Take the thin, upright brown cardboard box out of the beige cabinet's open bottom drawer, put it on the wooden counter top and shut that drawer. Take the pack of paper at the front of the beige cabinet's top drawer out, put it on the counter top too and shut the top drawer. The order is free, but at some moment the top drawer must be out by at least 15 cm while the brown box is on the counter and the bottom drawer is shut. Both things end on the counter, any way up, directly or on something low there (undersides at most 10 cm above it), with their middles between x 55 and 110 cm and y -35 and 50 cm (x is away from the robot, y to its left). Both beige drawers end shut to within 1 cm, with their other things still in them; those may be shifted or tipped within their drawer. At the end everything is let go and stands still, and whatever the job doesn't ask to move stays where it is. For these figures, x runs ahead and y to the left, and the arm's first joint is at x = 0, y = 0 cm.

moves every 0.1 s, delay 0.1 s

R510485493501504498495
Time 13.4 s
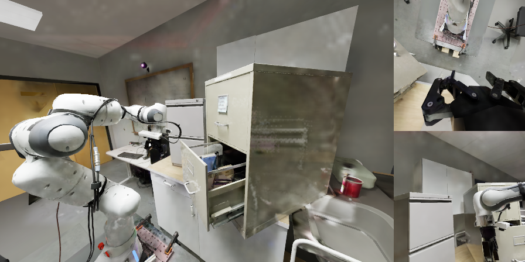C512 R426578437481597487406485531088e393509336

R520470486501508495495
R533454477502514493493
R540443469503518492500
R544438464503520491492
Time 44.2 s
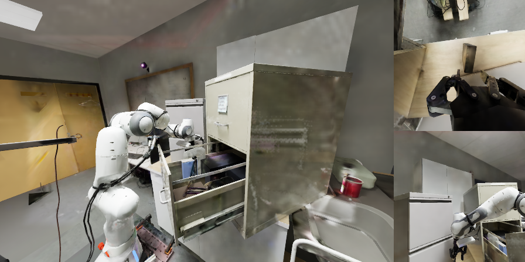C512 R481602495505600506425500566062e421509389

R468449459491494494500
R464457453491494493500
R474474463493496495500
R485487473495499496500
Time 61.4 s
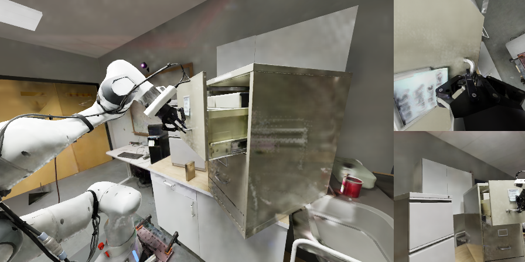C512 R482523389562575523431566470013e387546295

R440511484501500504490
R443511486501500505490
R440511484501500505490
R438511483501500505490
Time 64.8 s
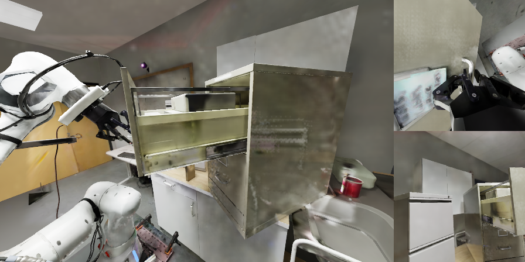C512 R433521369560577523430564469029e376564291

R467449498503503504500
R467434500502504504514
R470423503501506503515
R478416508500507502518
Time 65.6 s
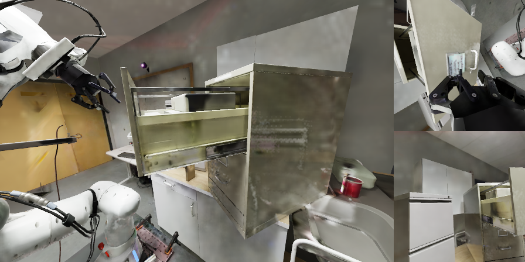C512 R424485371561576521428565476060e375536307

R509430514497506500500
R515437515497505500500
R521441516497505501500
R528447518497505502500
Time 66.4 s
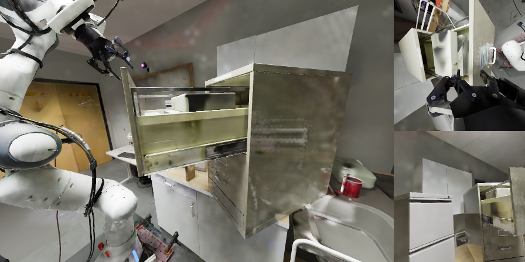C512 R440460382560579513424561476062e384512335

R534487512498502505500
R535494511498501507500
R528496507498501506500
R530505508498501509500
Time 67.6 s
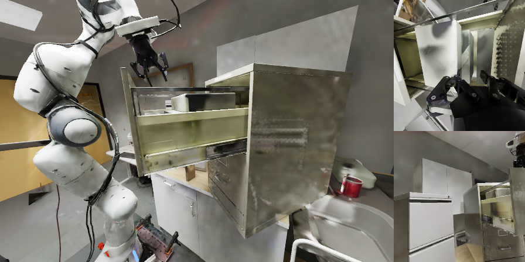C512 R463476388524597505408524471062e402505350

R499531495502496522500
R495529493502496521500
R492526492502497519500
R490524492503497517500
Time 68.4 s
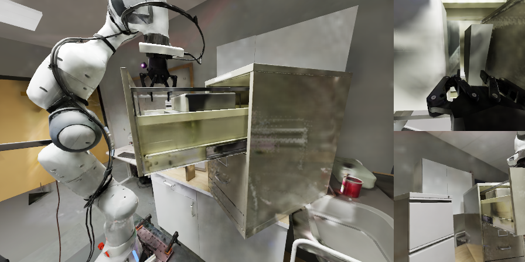C512 R461491384488599508406492466062e406505347

R488513494503499508500
R489512494503499508500
R491510495503500506500
R491509496502500505500
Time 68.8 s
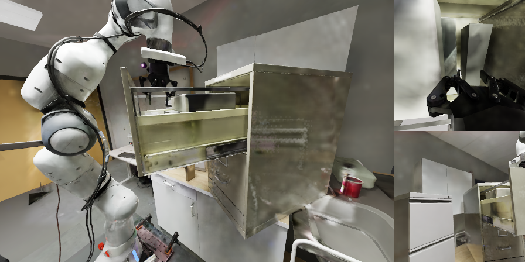C512 R459494382482598509408486464062e405506344

R491508497502500505500
R491508497502500506500
R492508497503501506500
R493507497502501505500
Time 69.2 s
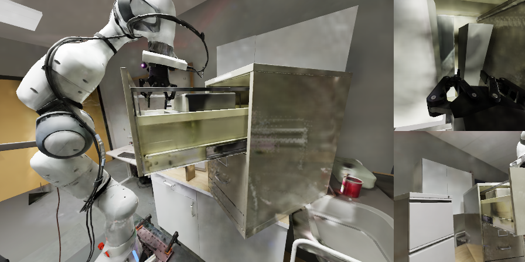C512 R458497381477597510409482462062e404506342

R494504498502501503500
R494502499502501502500
R495500500
R495499500
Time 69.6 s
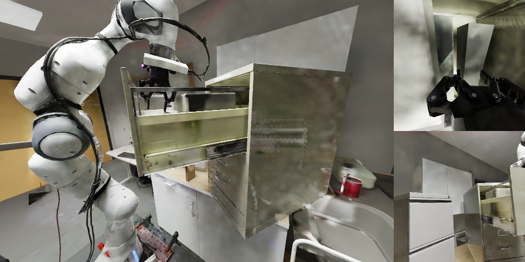C512 R457498381475596510410481462062e403507341

R496499500
R496499500
R497499500
R498499500
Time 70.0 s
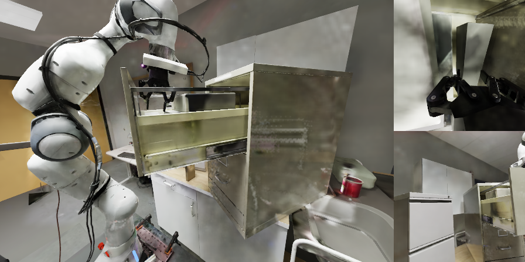C512 R456497381475596511410480462062e403507341

hold
hold
hold
R501500502
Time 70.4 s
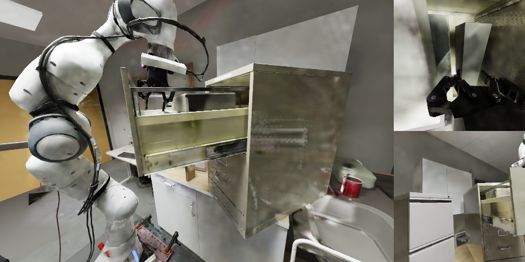C512 R456497381474596512409480463062e403507340

R502500502
R502500501
R502500501
R502500501
R502500501
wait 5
R497505499499500501518
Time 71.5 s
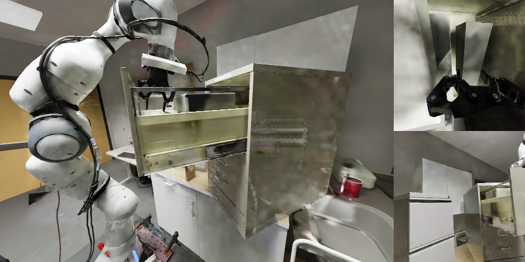C512 R456498381474596512409480463063e403507340

R493511498499501502518
R491516497499501502514
R489520496
R489522496
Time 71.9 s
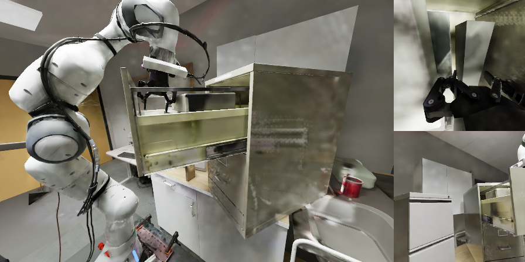C512 R455501381473595511410478463078e401508338

R491526496
R493524496500500498500
R495522497501500495500
R498518497502501492492
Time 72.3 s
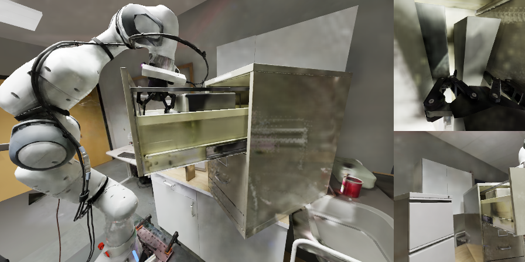C512 R454506381473595513410479462077e396510333

R500516497503501489492
R501516497503501488490
R503517497503501487500
R502519497502501489500
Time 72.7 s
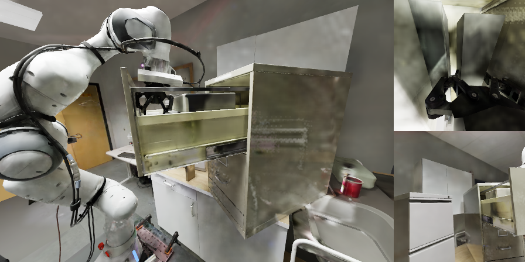C512 R454508382483597517408490462067e392513328

R502520497501501490500
R500517495500500494500
R497517493498500496500
R495516492497500499500
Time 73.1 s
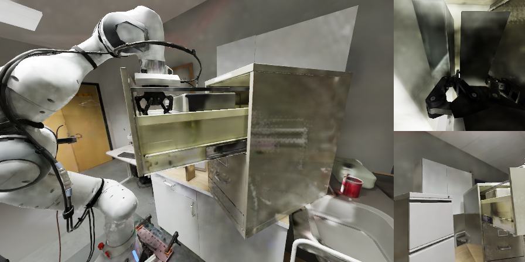C512 R456509383489597521407498463067e389515325

R495516492496499499500
R494516491496499500460
R494516491496499500460
R494516491496499500460
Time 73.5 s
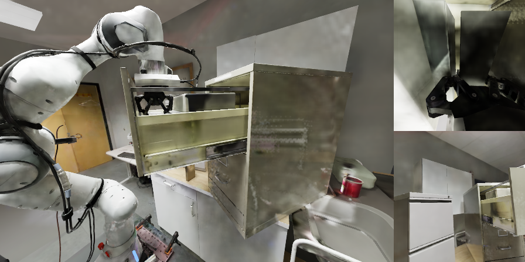C512 R456509383490597522407498463060e388516324

R495515491495499500460e492504496
R495515492495499500460
R495514491495499500460e493504497
R495514491495499500460
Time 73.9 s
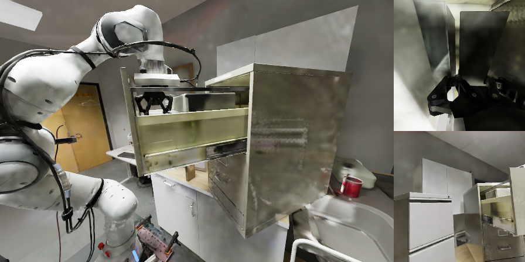C512 R456509383490597522407499463058e389515325

R495514491495499500490
R495514491495499500490
R495514491495499500490
R495514491495499500490
R497502494495499502490
R498491496495499503490
R500478498495499505490
R502465500496498507490
R505453502499499507490
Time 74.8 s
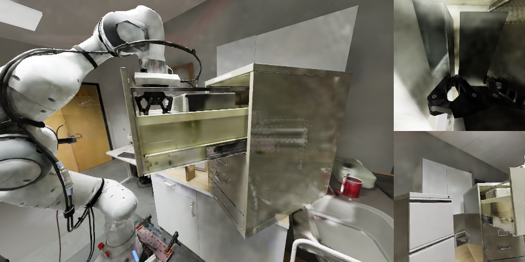C512 R455507382483597518407491463055e393513329

R507442504502499506460
R507435504506500504460
R505432503509500502460
R503432501512501498490
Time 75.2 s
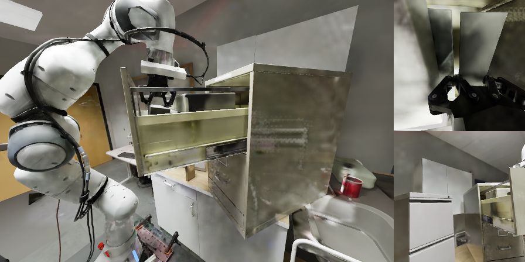C512 R458495383475594523408485463055e402508337

R500434499513501495490
R494437497514502489490
R489440495515503486490
R484444493514504482490
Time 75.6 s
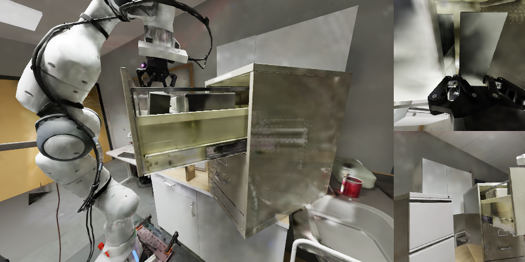C512 R458481381480591536407495463055e409506342

R481448492514504481490
R482452492513504479490
R485455494513504478490
R491456497512504476490
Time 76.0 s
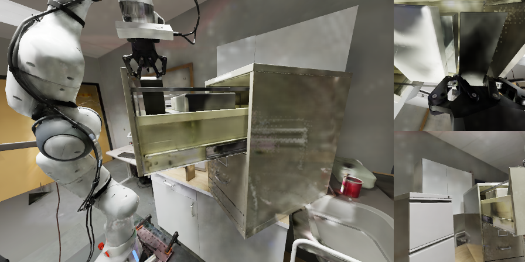C512 R454472378493589545407510465055e408507341

R496458497511504475490
R499459497510504473490
R501460497509503472490
R498461496509502472490
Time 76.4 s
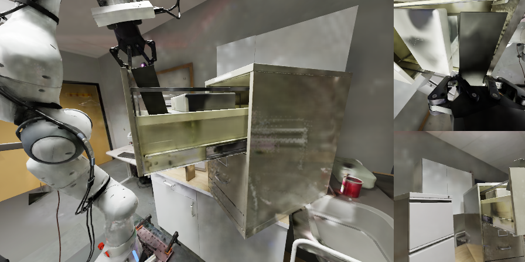C512 R452463376515585551410533471055e400508338

R495463495508501472490
R490464494508501472490
R485465493508500472490
R481467493507500473490
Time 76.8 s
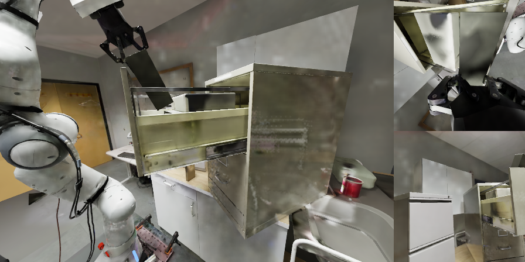C512 R448456374532577555419552474055e390511334

R480470493506500474490
R482472494505500477490
R490475497504500481490e478513487
R494475499503501483490
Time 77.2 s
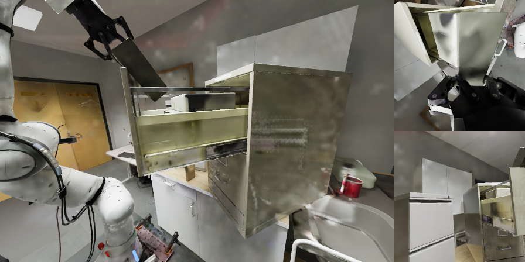C512 R442454372541571557427563474055e382514331

R496476499503501486490
R495475500504501486490
R494474499504501486490
R493473498504502486490
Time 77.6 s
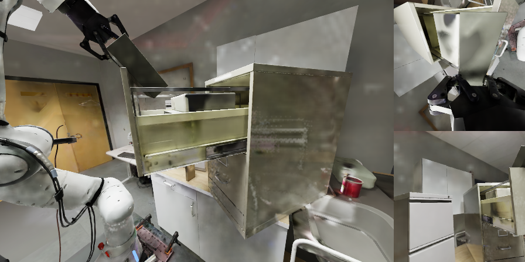C512 R440453372545569556431567474055e379516329

R493473498504502486490
R493472497504502486490
R496474498504502488490
R498476498504502489490
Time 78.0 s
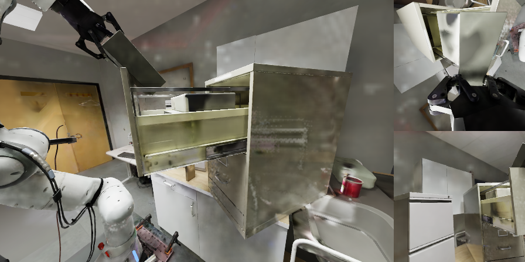C512 R437451372548567557433570474055e378517328

R500477498503502490490
R501478499503502490490
R502478499503502490490
R502478499503502491490
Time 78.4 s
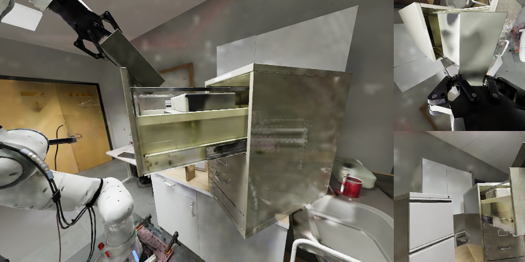C512 R437451372549566557434570475056e377518328

R502479499503501491490
R503483499502501493490
R504487500502500496490
R504492501
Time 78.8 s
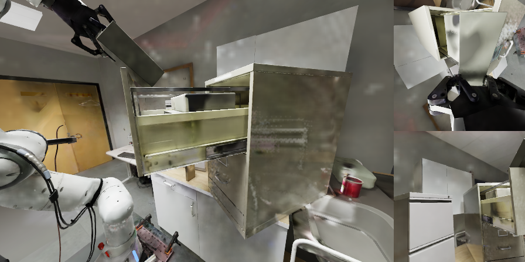C512 R437447371554561558439576477056e376518328

R504496501
R503498501
R503498501
R503498501
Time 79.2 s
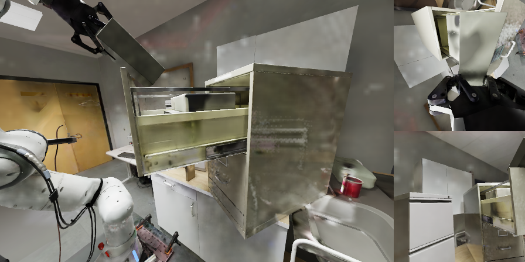C512 R437446371555561558439576477056e376518328

R502499500
hold
hold
R497501500
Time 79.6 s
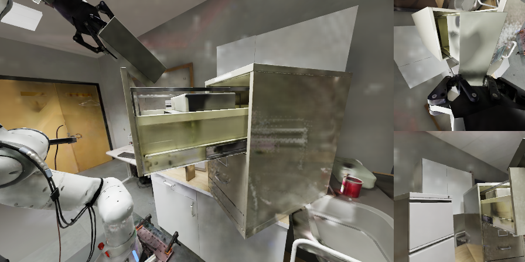C512 R438445371555561558439576478056e377517329

R497501501
R497502501
R497502501
R498502501
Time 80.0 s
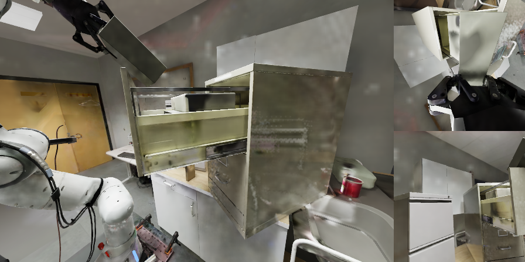C512 R438445371555560558439576478056e377517329

R498502500
R498502500
R498501500
hold
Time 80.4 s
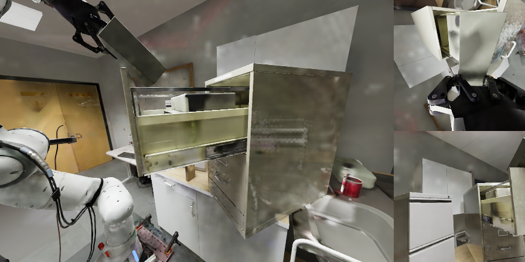C512 R438446371554561558439576477056e377517329

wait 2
R487488507501500496490
R476476513502500492490
R465472518503501491490
R461471521503502492490
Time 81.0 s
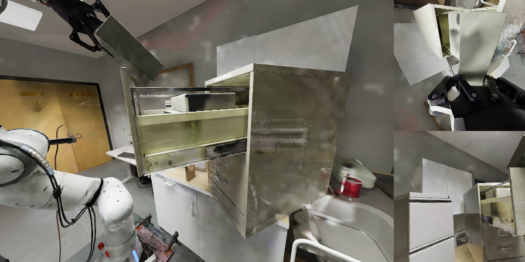C512 R430441374556557560444580477056e376517330

R468476519502504494490
R470482519501505496490
R471487519500507497490
R469489521500508498490
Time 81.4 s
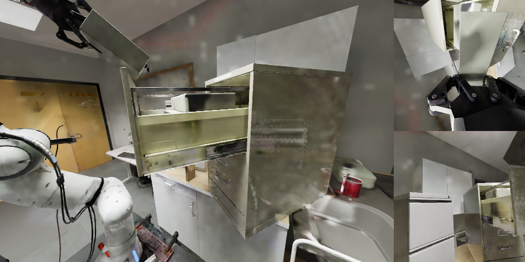C512 R419437379559553561448583478056e374516334

R477491516500507498490
R476496515500508499490
R475501513500509499490
R471504514500509499490
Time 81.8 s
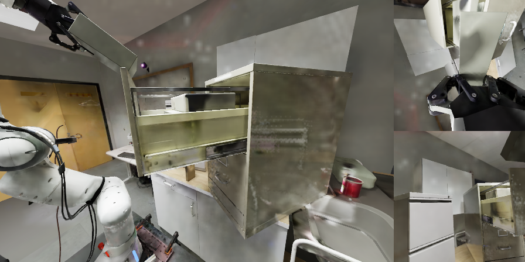C512 R406437384562553558448583480056e371515339

R477504512500509499490
R477509512500510500490
R478515513499511501490
R475520515499512501490
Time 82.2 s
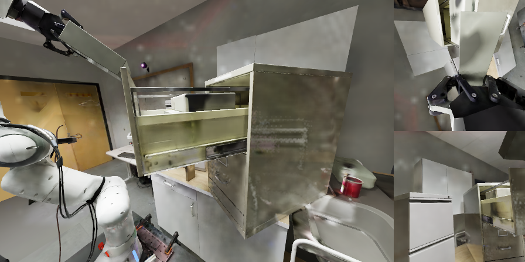C512 R397439388564553555448583481056e368516342

R482517512499511501490
R485521515498511501490
R488526517497512503490
R488531521497513504490
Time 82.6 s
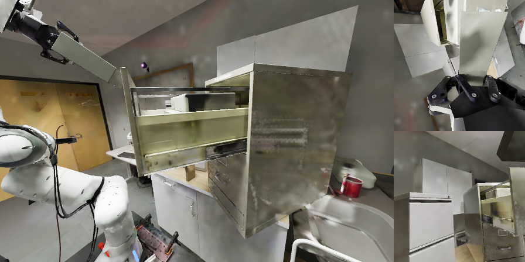C512 R388445393566555551446582483056e363519344

R494527517497512503490
R497529519497513504490
R499532520497514505490
R498536523497514506490
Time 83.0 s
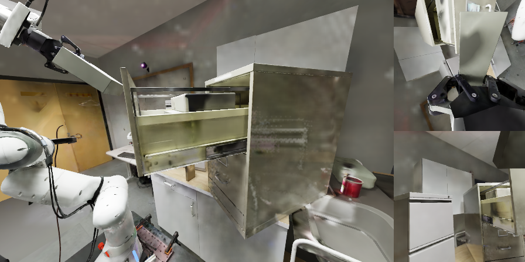C512 R381453400566559546441579483056e358522346

R502529519497513504490
R504531520497513505490
R506532521498514506490e483513506
R506536524498514507490e484513507
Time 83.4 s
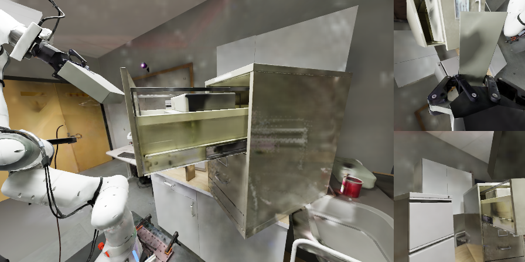C512 R377462407565564540435575485056e354524348

R508530519498513506490
R509531520498512506490
R510532521498513506490
R511535525498513507490
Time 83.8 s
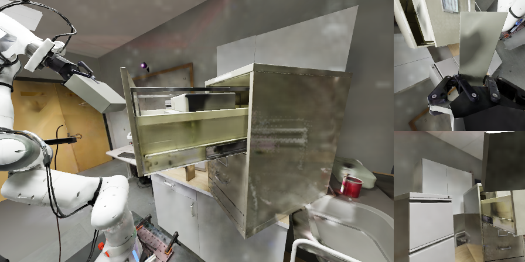C512 R374472417561571535428568487056e351526349

R513529520498513505490
R515530522498513505490
R516530523499513505490
R516533527499513506490
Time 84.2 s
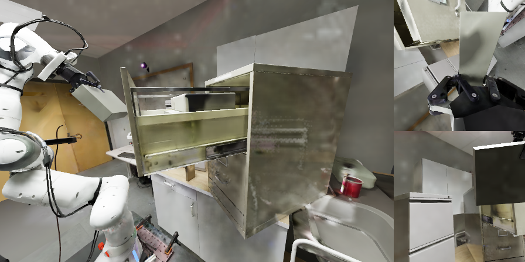C512 R372481425556577530422562489056e349528352

R517526521500512505490
R518527522500512505490
R519528524500512505490
R519532527500512506490
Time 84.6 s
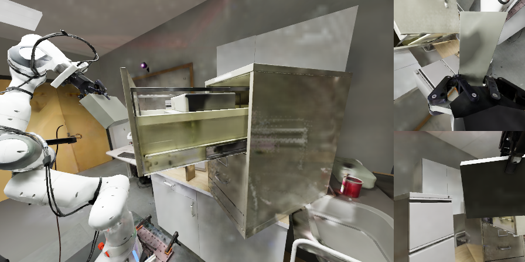C512 R372488433552581528418556491056e348529354

R520527521499511505490
R522527522499511505490e492508510
R523528524500511505490
R522531527500511506490
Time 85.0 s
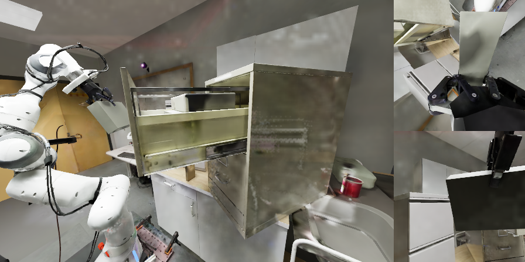C512 R372497442546585526414550493056e346530356

R522526521500510505490
R524527522499510505490
R525528523499510506490
R525530527499510507490
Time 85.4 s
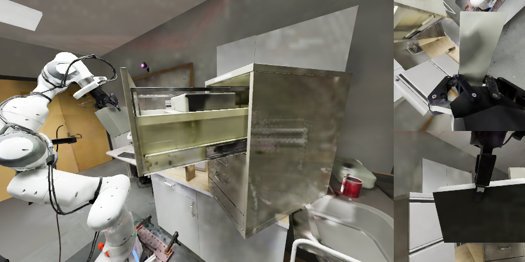C512 R372506452539588525409542494056e346531358

R525525521499510505490
R526526522499510505490
R527526523499509506490
R527529527499509507490
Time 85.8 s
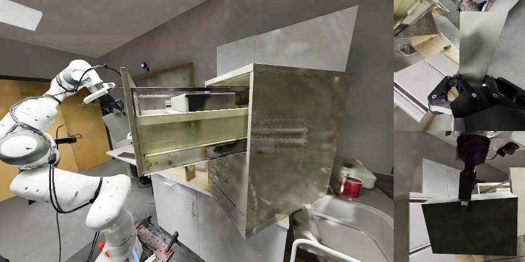C512 R373512461535591525407537496056e345531361

R526524520499509505490
R528525521499509506490
R528526523499508506490e502497512
R528529527499508507490e504496514
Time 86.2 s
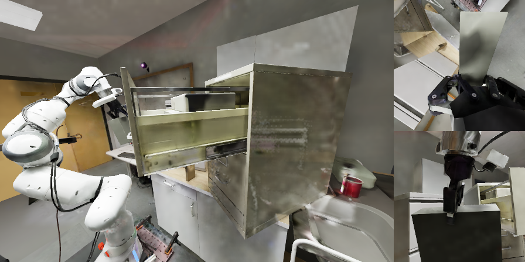C512 R374520470529592525405531497056e345531364

R527524520498508506490
R527525521498507506490
R528525522498507506490
R528528526498507506490
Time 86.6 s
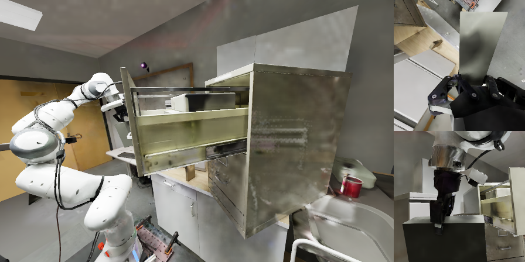C512 R376527480523594525403525497056e346530367

R528524520498508505490
R529525521498508505490
R529526522498507505490
R528529526498507505490
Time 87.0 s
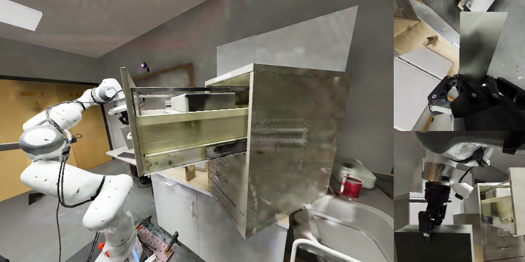C512 R377534489518595526402519497056e347529371

R527524519497507504490
R528525520497507504490
R529526521497507504490
R529528526497506504490
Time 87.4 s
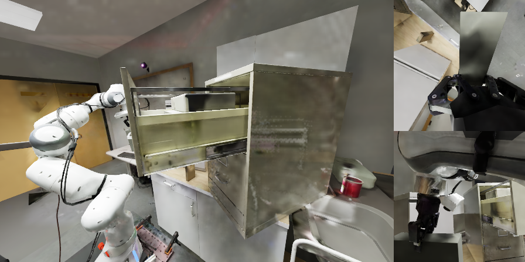C512 R379543500514596526401515496056e349529377

R528524519497506503490
R529525520497506503490
R529525521497506503490e512496523
R529527525497505503490e514496526
